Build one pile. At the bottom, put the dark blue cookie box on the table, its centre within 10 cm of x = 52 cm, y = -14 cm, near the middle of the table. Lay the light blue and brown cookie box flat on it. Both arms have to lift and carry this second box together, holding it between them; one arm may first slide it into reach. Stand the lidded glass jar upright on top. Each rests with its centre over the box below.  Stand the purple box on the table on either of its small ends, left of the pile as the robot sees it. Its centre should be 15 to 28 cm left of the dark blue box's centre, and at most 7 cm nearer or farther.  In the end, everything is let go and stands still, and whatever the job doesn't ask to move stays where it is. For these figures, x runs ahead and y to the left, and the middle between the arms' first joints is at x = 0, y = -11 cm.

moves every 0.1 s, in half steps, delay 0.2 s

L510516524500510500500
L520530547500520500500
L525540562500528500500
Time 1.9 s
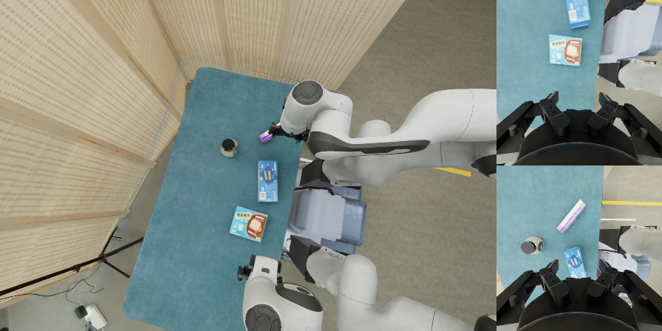C579 R539699312501600498597498477085e653614287 L510699190502600499597498477085e624614164

L534554574502532500500
L538560579502534500500
L538564581504536499500
L531552560502528500500
L529552561501530498500
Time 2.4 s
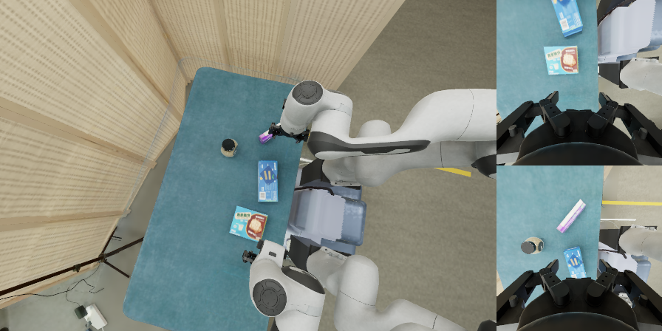C579 R539699312501600498597498477085e653614287 L514704200502600498592498462085e623613162

L530554565501530498500
L534558574503534497500
L529550561503528497500
L532552562501528498500
L532554564502530500500
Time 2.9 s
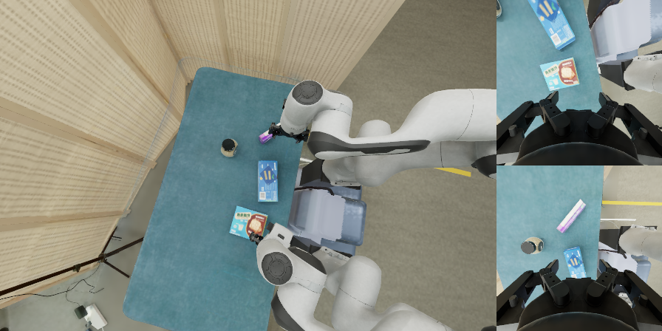C579 R539699312501600498597498477085e653614287 L519712212501600498584498446085e620612161

L534560574502534500500
L531552558501528498500
L531554560501528498500
L532554564501530498500
L534560574503534497500
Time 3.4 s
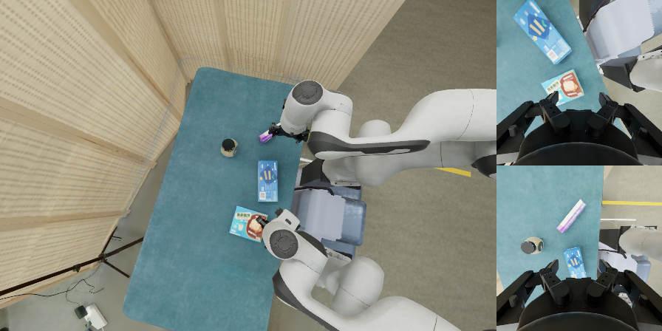C579 R539699312501600498597498477085e653614287 L524720225501600499572498431085e613610162

L531550558501528496500
L533554560501528496500
L532556564501530496500
L535558576501534498500
L529548561501528496500
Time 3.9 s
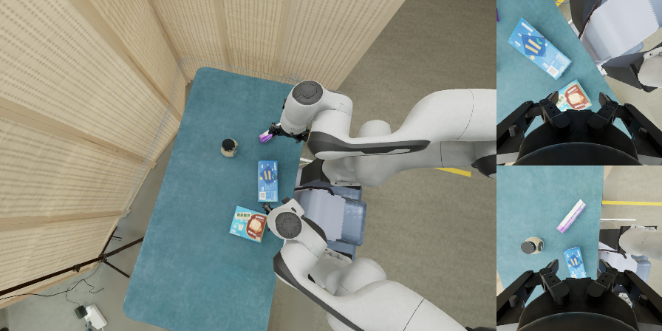C579 R539699312501600498597498477085e653614287 L529727234500600499560499420085e606608166

L529550567501528496500
L528550572501530496500
L530556581501534496500
L527546568501528496500
L527550570501528494500
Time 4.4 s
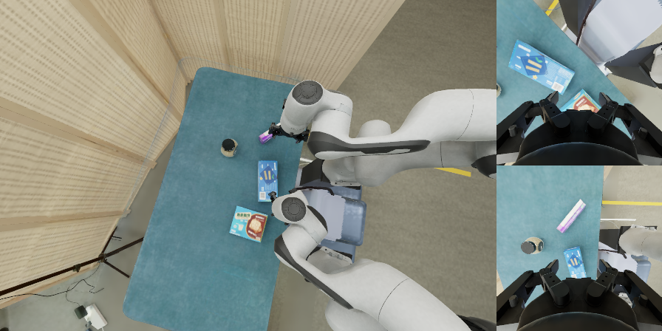C579 R539699312501600498597498477085e653614287 L534735245500600500545500411085e598606172

L528554572501530496500
L530558581501534496500
L524550564499528496500
L525552568497530497500
L523554569498532499500
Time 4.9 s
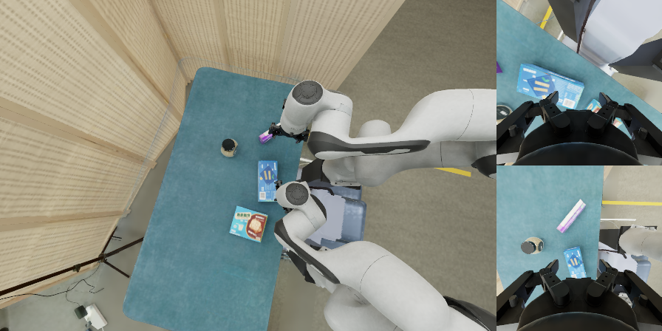C579 R539699312501600498597498477085e653614287 L539742257501600501529501404085e589606181

L524554572500534498500
L524550566500530498500
L520550557500524498500
L515548546500520498500
L511544538500518498500
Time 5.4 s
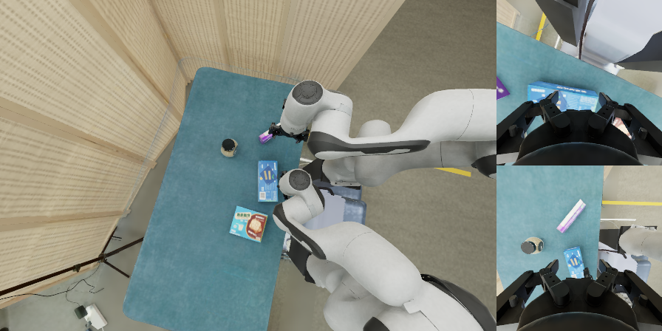C579 R539699312501600498597498477085e653614287 L544749268501600500513500401085e581608191

L510538533500516498500
L509534529500514498500
L508528525500512500500
L508526523498510500500
L507526521498510500500
